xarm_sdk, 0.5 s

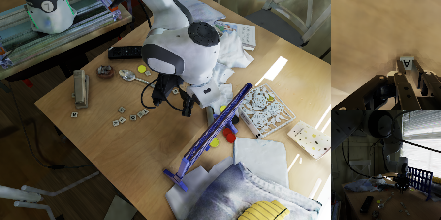R 613 204 13, 0 0 -100, -66 75 0, 17. Camera 844 -68 676, -37 28 -89, 58 81 2
arm.set_servo_cartesian([613.5, 204.5, 12.9, -179.9, 0.2, -139.0])
arm.set_gripper_position(160)

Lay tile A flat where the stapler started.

arm.set_servo_cartesian([609.2, 200.5, 13.9, -179.9, -0.3, -139.0])
arm.set_gripper_position(1)
